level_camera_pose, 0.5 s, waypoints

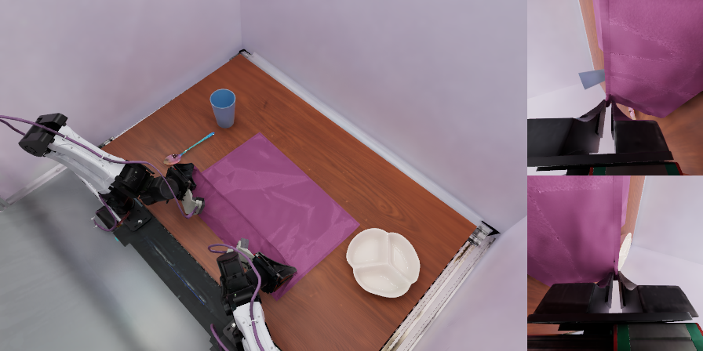R 75 1099 349, 66 45 60, 32 -89 32, 9. L -227 1098 676, 65 46 61, -34 89 -31, 8. Camera 1192, 0 86 51, 100 0 0
R519775337566545560532411532009 L443775419565546561466589469008

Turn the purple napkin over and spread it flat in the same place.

R529767345569534564524406524000 L452767429569535564475594477000
